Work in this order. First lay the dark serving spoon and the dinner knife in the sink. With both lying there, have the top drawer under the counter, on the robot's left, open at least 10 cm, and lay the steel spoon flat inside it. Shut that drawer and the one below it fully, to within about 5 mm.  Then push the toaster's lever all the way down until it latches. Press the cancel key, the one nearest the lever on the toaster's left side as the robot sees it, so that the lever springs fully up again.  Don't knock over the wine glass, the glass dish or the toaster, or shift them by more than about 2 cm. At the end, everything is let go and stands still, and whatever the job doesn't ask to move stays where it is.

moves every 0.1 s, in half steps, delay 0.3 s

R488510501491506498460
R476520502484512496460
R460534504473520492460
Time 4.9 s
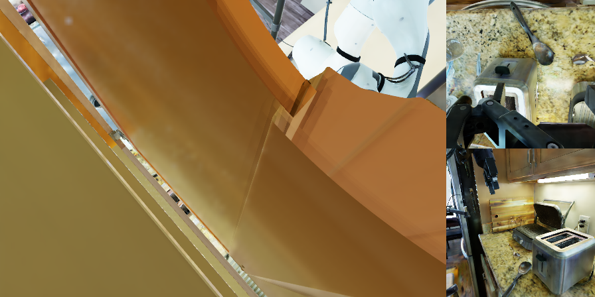C569 R539708328473596508562524425088e609647431

R448548507465526490466
R439554513458530490476
R438558517456532490486
R439558521454534491495
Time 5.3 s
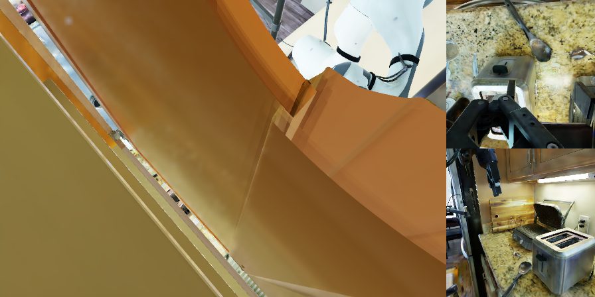C569 R536711327476597503558517420061e609647431

R442558523454536491500
R444558524454536491500
R447558526456536490500
R447560527456538488500
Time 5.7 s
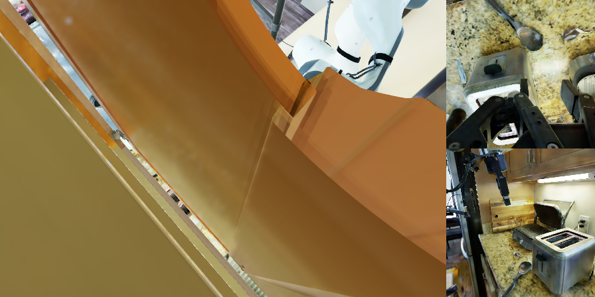C569 R526719327482597486546496411042e608647433

R447560527458536488500
R449562529458536488500
R451564528460534487500
R455568526459534485500
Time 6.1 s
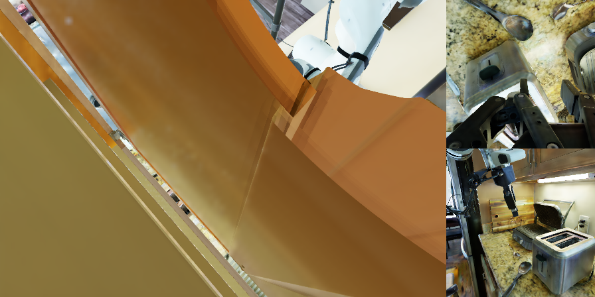C569 R517728329484593468529473408042e608648436

R457570525461532483500
R461574526464534480500
R462576528466534479500
R466578531470534479500
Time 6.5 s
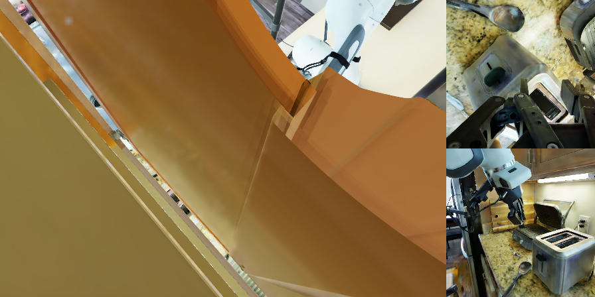C569 R508737333484586452508453412042e603647438

R471578534473532476500
R479580538477532473500
R483580541479534472500
R488578542482536469500e434498498
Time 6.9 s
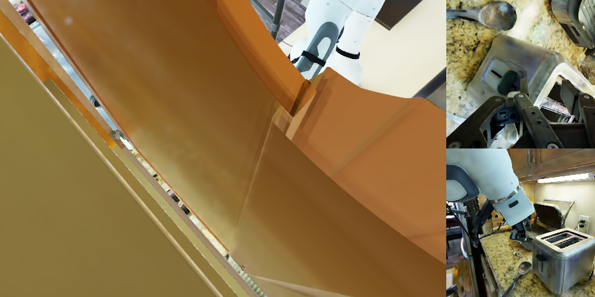C569 R502748337484578440487438423042e592645440

R494578543484536469500e445498487
R498572542488536468500
R499568539488536470500
R502560533490538469500
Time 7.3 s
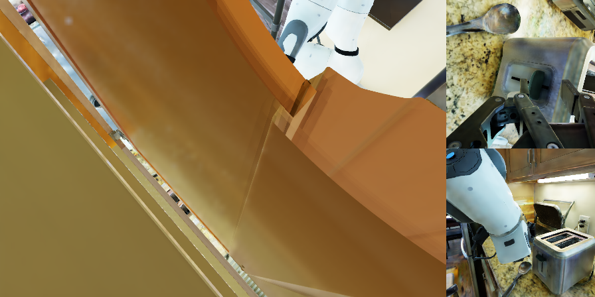C569 R500760343485573434463434435042e580645441

R507554527490538469500
R512546522492540469500
R515540519494540468500
R520534516496542468500
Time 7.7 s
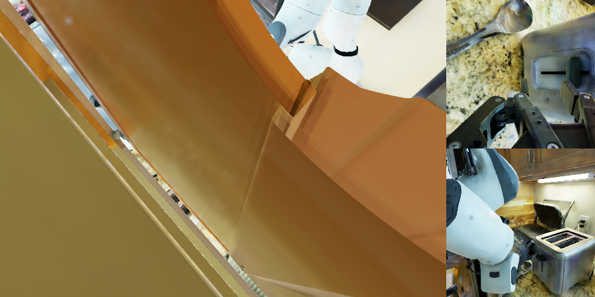C569 R501771350484573433440439448042e575645438

R526532514500544467500
R534526512504546468500
R542522512508546467500
R548516511511546469500
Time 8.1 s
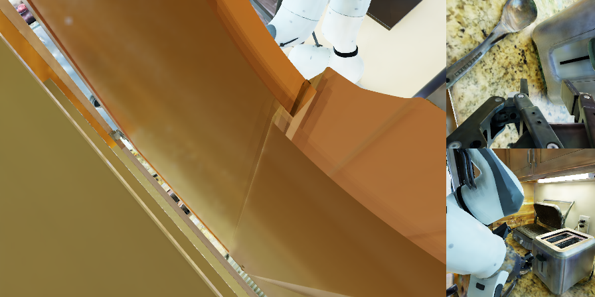C569 R504777353481574435422449464042e572644435

R552512510511546469500
R552512510511546469500
R552514512511546469500
R550518512508546467500
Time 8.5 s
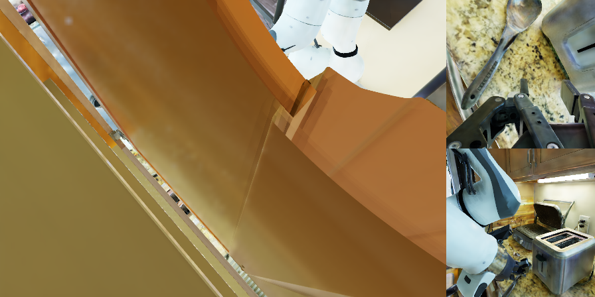C569 R509780354480579442409463482042e571644432

R549522515508544467500
R543528516507540469500
R535530518504534472500
R527528518503528477500e467506500
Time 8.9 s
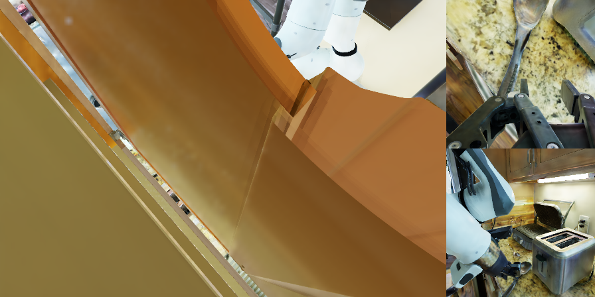C569 R516783355481585450402479501042e570643430

R517522518502520483500e468508506
R512516514501516487500
R505512511501514489500
R504512507500512490500
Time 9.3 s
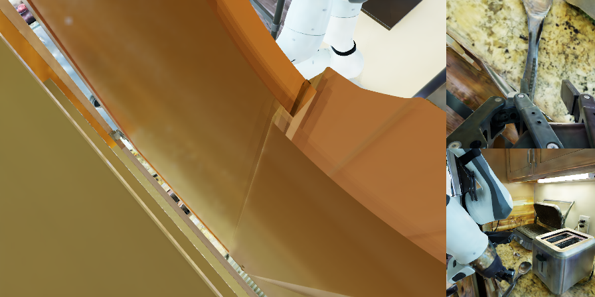C569 R521787356485588455401491515042e566644428

R504514507500512490500
R501514506500510490500
R499510504500508492500e479506505
R498504500499506494500
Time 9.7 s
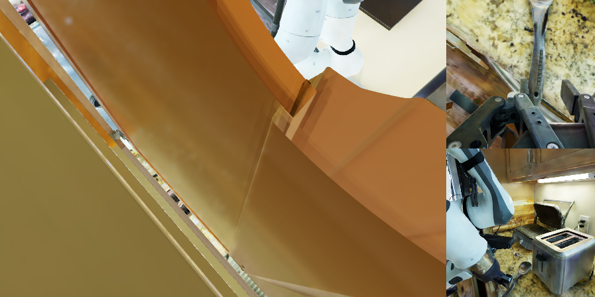C569 R523790358488589456402497520042e564644428

R497500497
R495496495
R493496496
R493496496
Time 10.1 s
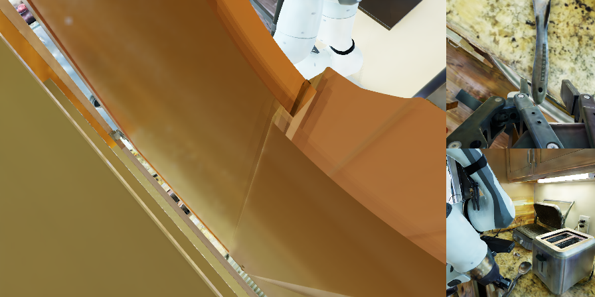C569 R524792359490589456403500523042e562645427

R495496497
R498496499
hold
hold
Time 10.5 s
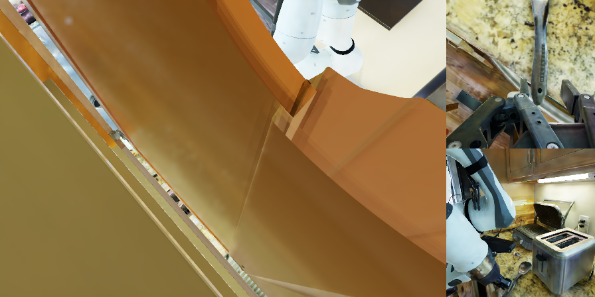C569 R523792359490589456403500524042e561645427

hold
hold
hold
hold
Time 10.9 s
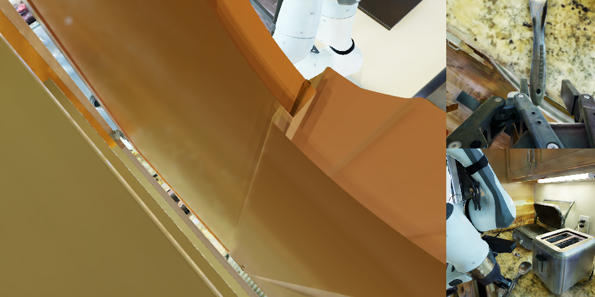C569 R523792359490589456403500524042e561645428

hold
hold
hold
hold
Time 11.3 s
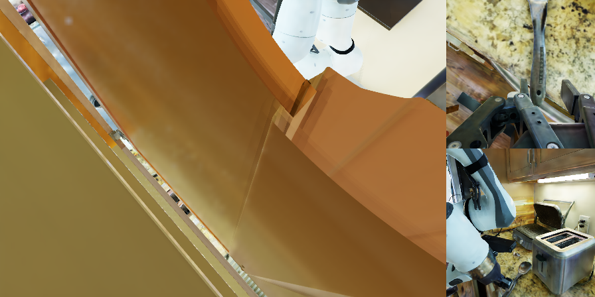C569 R523792358490589456403501524042e561645428

hold
R500520502
R500536500
R500552500
R497558505
R494556508
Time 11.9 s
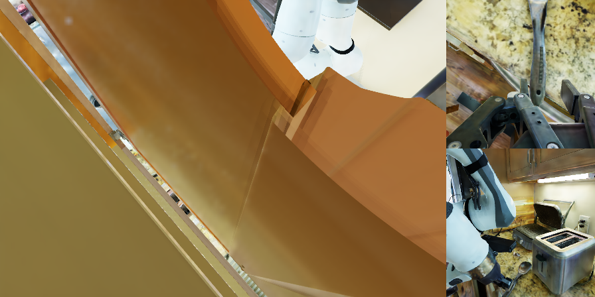C569 R523792358490589455403501524042e561645427

R489550507505500505500
R486542503503500505500
R485536499501500506500
R483532496501500506500
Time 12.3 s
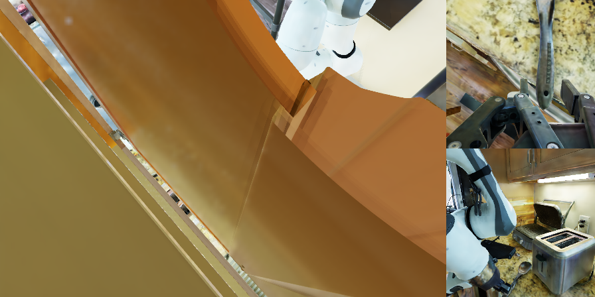C569 R525797358491589455403503524042e564643416

R481530497501500506500
R481528497501500506500
R483524496
R484518496
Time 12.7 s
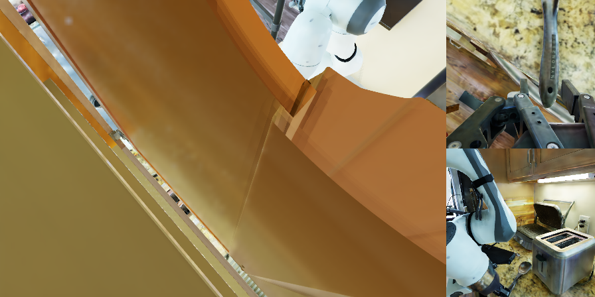C569 R525802359492589456403503524042e566643406

R486514495
R488510493
R488508493
R489508490
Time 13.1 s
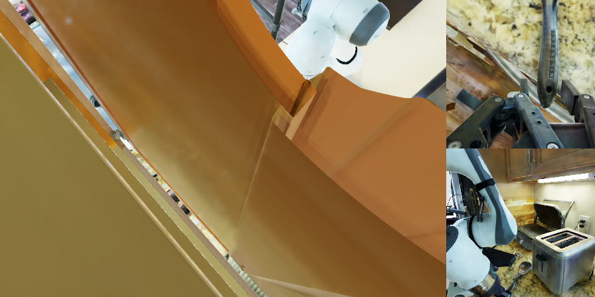C569 R524804359491590457403502523042e568644400

R490506494
R493506498
R498504499
hold
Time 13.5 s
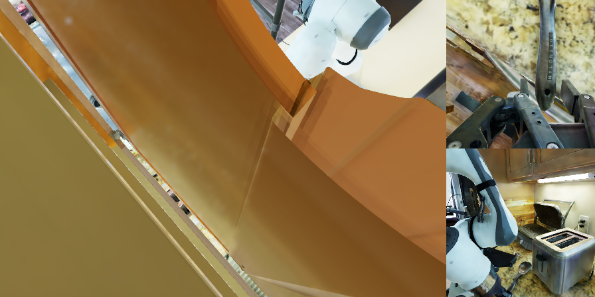C569 R523805358490589456403501525042e568645397

hold
hold
hold
hold
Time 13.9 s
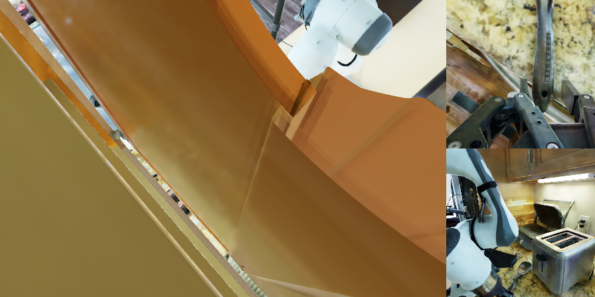C569 R523805358489589456403500524042e569645395

R502498500498502500460
R502498500498502500460
R502498500498500499461
R502498500498500499471
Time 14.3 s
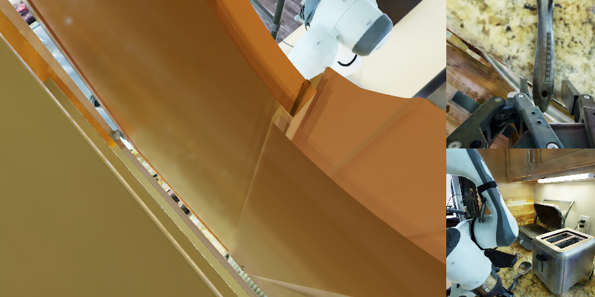C569 R523805358489589457403500524041e569645394

R502498500500500498478
R502498501500500498478
R502498501500500498478
hold
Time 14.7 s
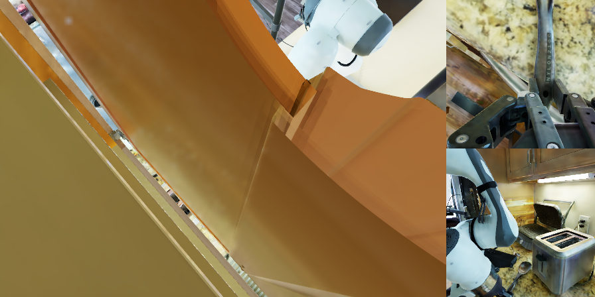C569 R523805358489589456403500524023e569645394

hold
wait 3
R499500504
R499492502
R498486499
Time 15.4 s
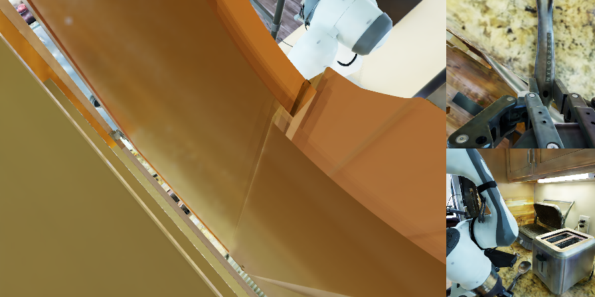C569 R523805358489589456403500524023e569645395

R499478496500500500490
R499474494498498500490
R498468492
R498466490498496499490
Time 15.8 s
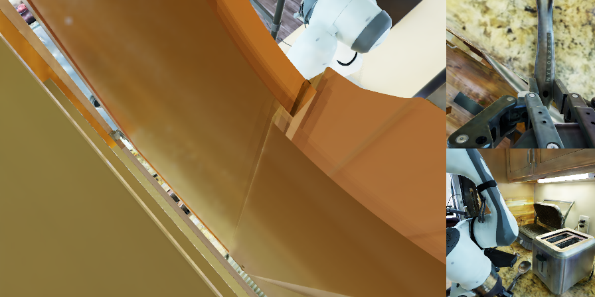C569 R523805358490589456403501524023e568645397

R499468488
R501472485497496497490
R501476487497494497490
R501478489500494498490
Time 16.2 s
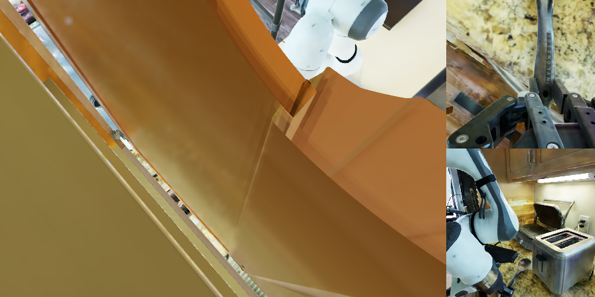C569 R522801357491589455403501522023e566644405

R503480489500494498490
R505482486500494498490
R504484484500492498490
R504484484500492498490
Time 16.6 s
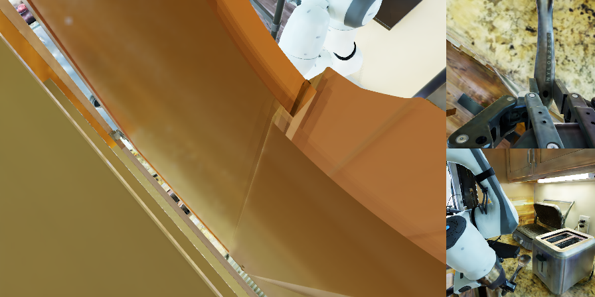C569 R522797355493588453402503519023e564643412

R506486482501490496490
R505488480501490496490
R506488474501488496490
R507488469501484496490
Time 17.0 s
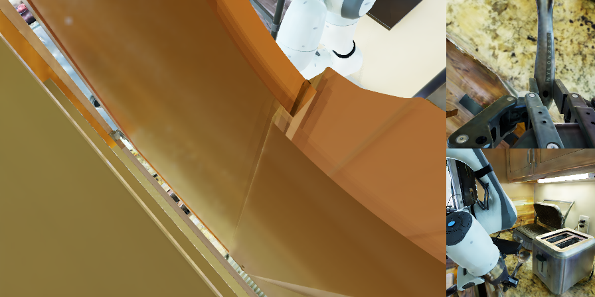C569 R521795353496587452401504515023e563644418

R507490461501480494490
R507492455500476492490
R502492450500470490490
R493490448500470490490
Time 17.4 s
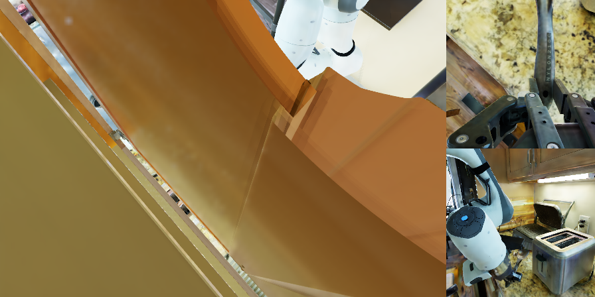C569 R520792349501587451400506507023e562644422

R489496464502478493490
R486492475507480494490
R485486481509480494490
R485474487509484494490
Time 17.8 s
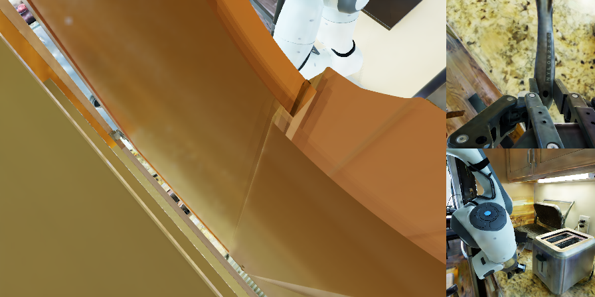C569 R521789341512585448401510493023e562644422

R484466492506486492490
R495476495504492493490
R502486493502496493490
R511496493502498493490
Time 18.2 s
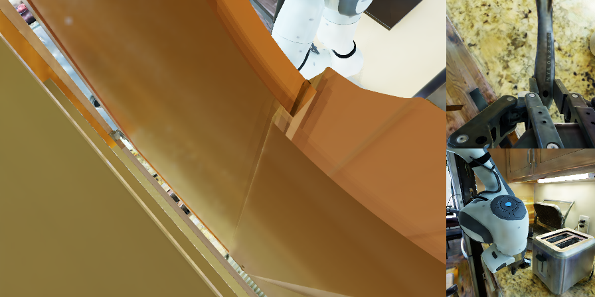C569 R518785339518586451402511483023e563644421

R517502492505498495490
R517504492505498495490
R517504492505498495490
R513506495505498495490
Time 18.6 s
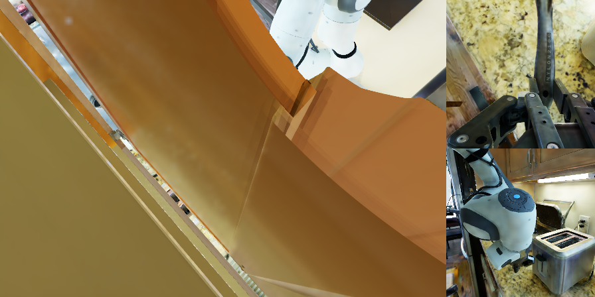C569 R516782339519586452402511481023e564644423

R506506501
R499506502
R495506503
R494504501
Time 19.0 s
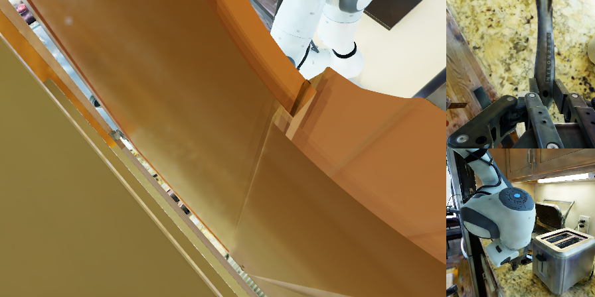C569 R518782338521585452403513481023e565643423

R498504500
hold
hold
hold
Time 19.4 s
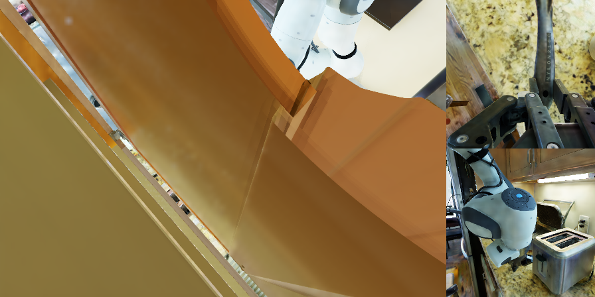C569 R518783339522586454403514481023e565643421

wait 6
R494480501
R487462507500498498490
R482438517
R475422525500500498490
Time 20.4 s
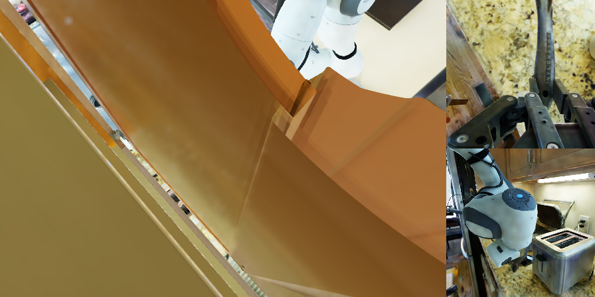C569 R518783339521586455403514481023e565643421

R472404538500504500490
R472392546500506500490
R471382557502510500490
R469376565502512501490
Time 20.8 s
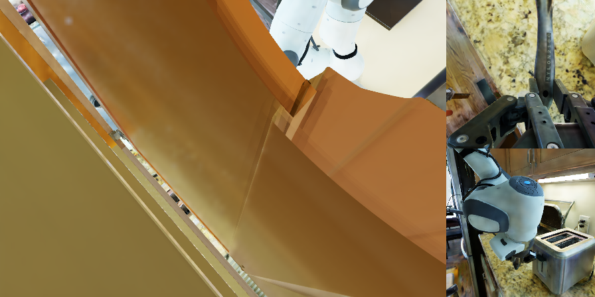C569 R514777341522588457403515480023e568643426

R466384570502514501490
R462392573505516503490
R452406580505516503490
R442416584507518502490
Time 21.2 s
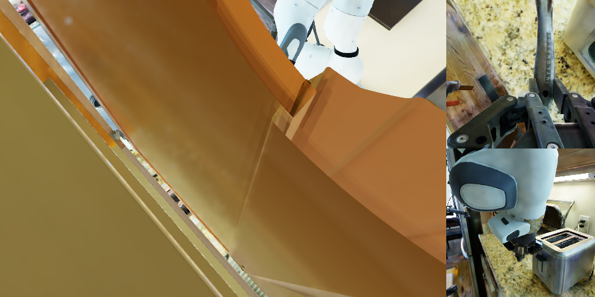C569 R508760349520588458402515485023e577645439

R438438581507518502490
R436454575506516501490
R437468569506516501490
R453482551506512499490
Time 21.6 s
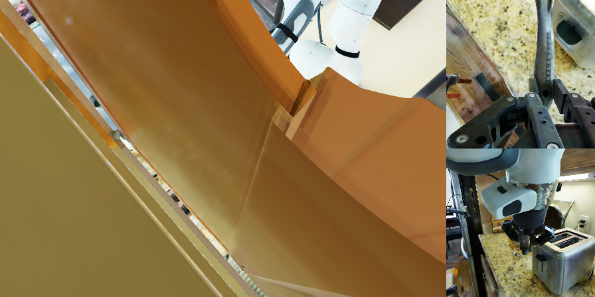C569 R499746360515589457401514494023e587647446

R447492552506512499490
R439498554508512498490
R429500563508512500490e473482457
R441502552508510500490
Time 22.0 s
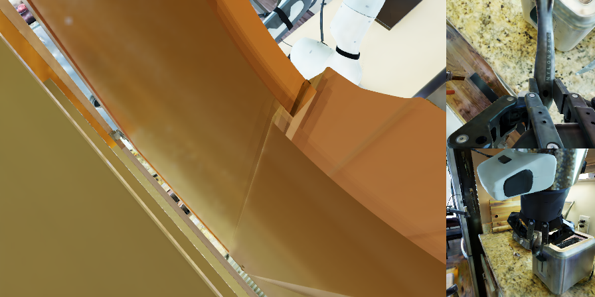C569 R490739370510589456401512502023e589647446

R437508553508508500490
R432510552506508499490
R423512556504510499490
R441512543502506500490
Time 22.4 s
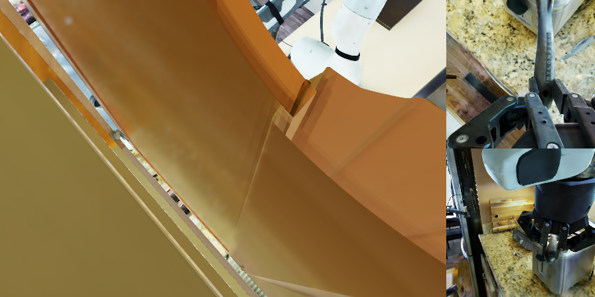C569 R482737378506590458401511511023e587646444

R438514540502506500490
R433516539500506500490
R424518543500508500490
R415522548500510500490
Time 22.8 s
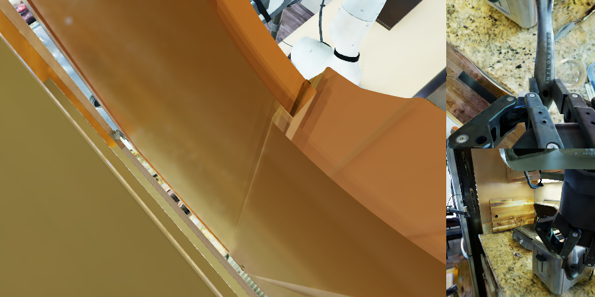C569 R472738386503591459402511517023e583645439

R411526547502510501490
R414528544502508501490
R412530542504508501490
R410532545505508503490
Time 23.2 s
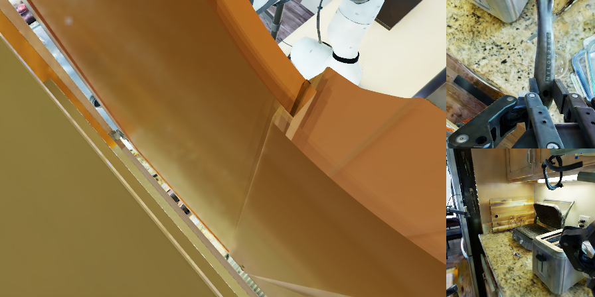C569 R463739394500590457404511524023e577644434

R419530538507506502490
R419532540506508501490
R415532541506508501490
R422532542506508501490
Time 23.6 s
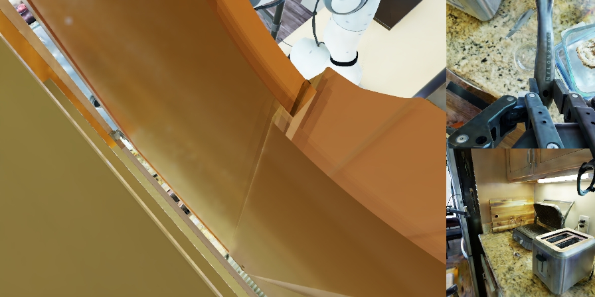C569 R451742401496590456405511531023e568643424

R417536549508508500490
R416540552508510500490
R410544553506510501490e399554434
R431538540506506501490
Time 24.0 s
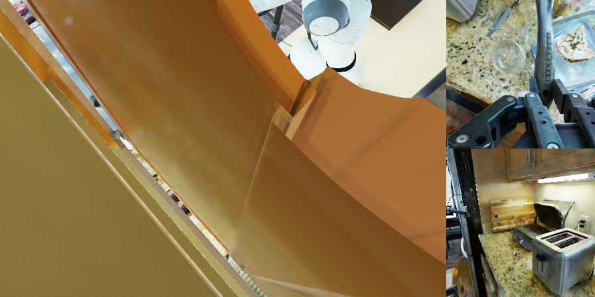C569 R441745406492590457408510537023e557645412

R431542538504506499490
R427542537502510500490
R417544541502512501490
R432540533502508500490
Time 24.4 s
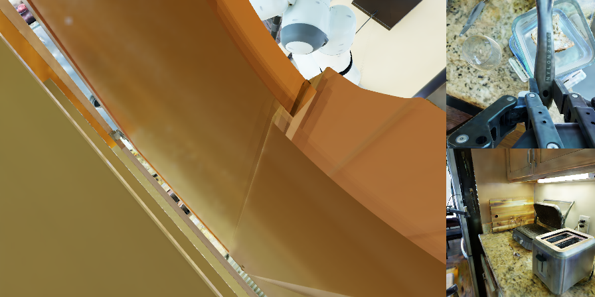C569 R431749414489591459411509544023e546651404

R432548533502510500490
R426552533502512500490
R420554536501516498490
R416562537503518495490
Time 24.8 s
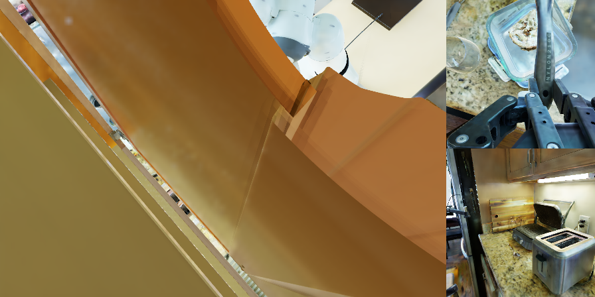C569 R421753419486591461414508551023e537657401

R414568538503522495490
R421566532501520496490
R422572527501522496490
R422578525502526493490
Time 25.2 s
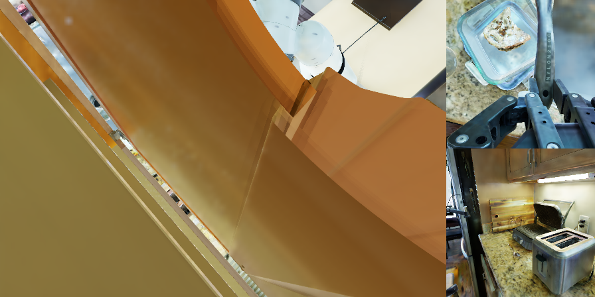C569 R412759425482591462419508558023e528664400

R420582526502528493490
R421590522502530493490
R420598520505532495490
R422602519505534495490
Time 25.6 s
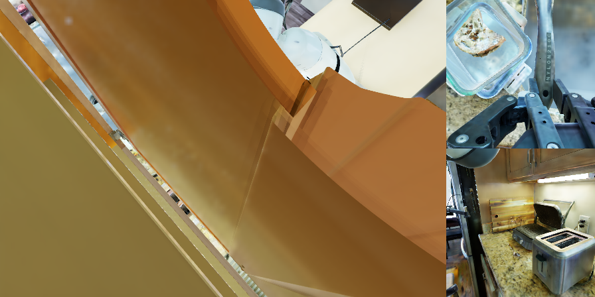C569 R402767429480591465427510567023e519674401

R437584513505526497490e457574517
R441586512505526497490
R443588512505528497490
R442596514507530496490
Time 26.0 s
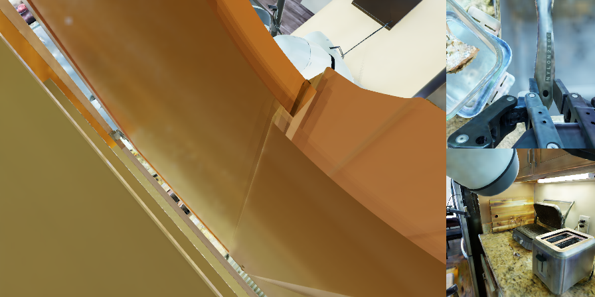C569 R393778432479593469438512578023e512684402

R450586512507524496490
R454594513507524496490
R456600513510526498490
R454608515512526497490
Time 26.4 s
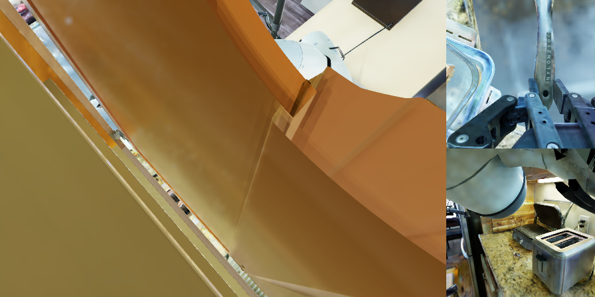C569 R387788433478594474450512586023e508693403

R460616514514526497490
R465622515516524496490
R473596515512516497490
R480590517514512497490
